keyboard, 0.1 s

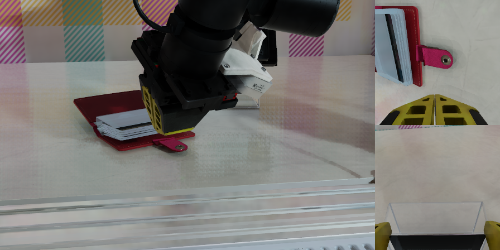R 56 125 757, -3 44 90, 100 0 4, 84. L -25 154 503, -30 84 44, 47 54 -70, 0. Camera 197, 0 30 95, 100 0 0

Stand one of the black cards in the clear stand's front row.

R> r1 x3
